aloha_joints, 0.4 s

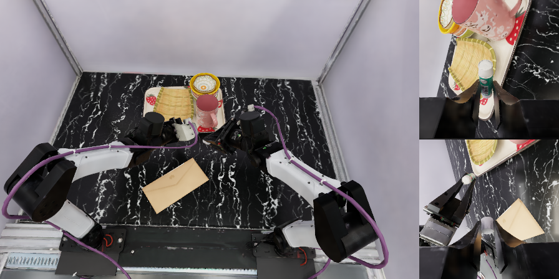R joints 26 78 44 1 -18 64, 305 -58 154, 58 63 -52, -14 -55 -83, 18. L joints -36 92 46 18 0 47, 381 68 114, 72 -51 -46, -67 -36 -65, 19. Camera -128 -50 870, 52 -1 -86, 3 -100 2
[-0.625, 1.608, 0.799, 0.320, 0.001, 0.815, 0.21, 0.460, 1.370, 0.765, 0.016, -0.310, 1.109, 0.21]

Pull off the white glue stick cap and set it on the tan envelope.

[-0.540, 1.600, 0.886, 0.273, 0.193, 0.071, 0.00, 0.570, 1.583, 1.030, -0.461, -0.157, 0.148, 0.00]
